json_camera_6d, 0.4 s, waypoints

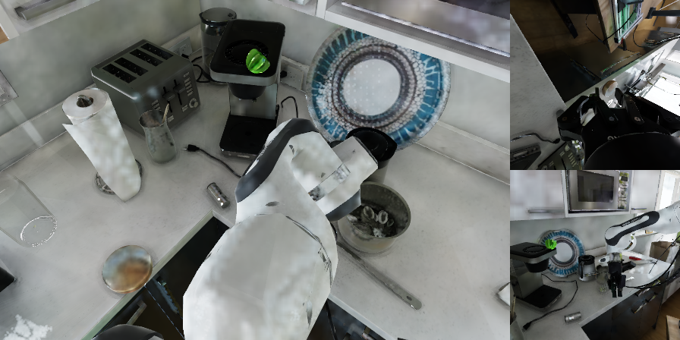R -34 166 741, -68 59 43, -50 5 -87, 42. Camera 823, 0 -63 -78
{"arm": {"position": [-0.034, 0.166, 0.741], "rotation": [0.533, 0.807, -0.255, -0.498, 0.055, -0.866], "gripper": 0.042}}

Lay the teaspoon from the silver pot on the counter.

{"arm": {"position": [0.080, 0.125, 0.757], "rotation": [0.840, 0.517, -0.163, -0.427, 0.447, -0.786], "gripper": 0.042}}
